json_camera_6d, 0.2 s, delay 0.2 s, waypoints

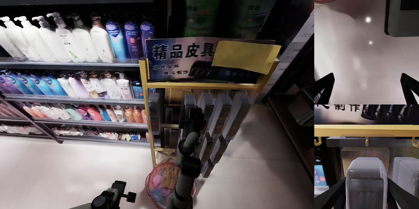R 147 14 631, 7 -80 59, 100 3 -8, 49. L -213 526 813, 6 64 77, -15 77 -62, 90. Base. Camera 1511, -4 -64 -77
{"right": {"position": [0.147, 0.014, 0.631], "rotation": [-0.045, -0.594, -0.803, 0.996, 0.033, -0.080], "gripper": 0.049}, "left": {"position": [-0.213, 0.526, 0.813], "rotation": [0.987, 0.081, -0.138, -0.150, 0.767, -0.623], "gripper": 0.090}, "base": [0.000, 0.000, 0.000]}

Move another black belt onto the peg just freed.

{"right": {"position": [0.145, 0.007, 0.640], "rotation": [-0.045, -0.594, -0.803, 0.996, 0.033, -0.080], "gripper": 0.044}, "left": {"position": [-0.213, 0.526, 0.813], "rotation": [0.987, 0.081, -0.138, -0.150, 0.767, -0.623], "gripper": 0.090}, "base": [0.000, 0.000, -0.001]}
